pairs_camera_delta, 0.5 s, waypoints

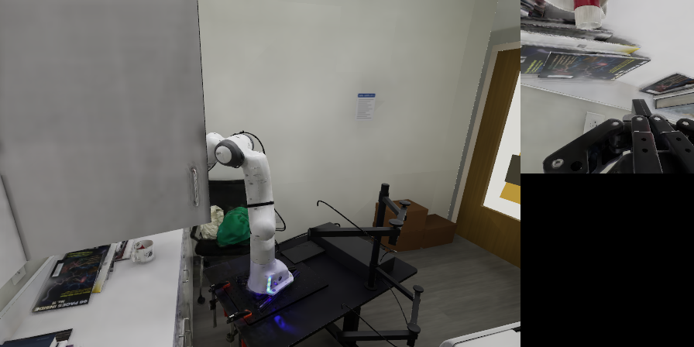R -589 289 1267, -61 73 -30, 70 32 -64, 0. Camera 857, 0 -96 -29

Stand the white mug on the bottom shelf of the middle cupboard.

position x=-12 y=+10 z=+42 rotation rx=-2.6 ry=+1.6 rz=-2.0 grip=+30
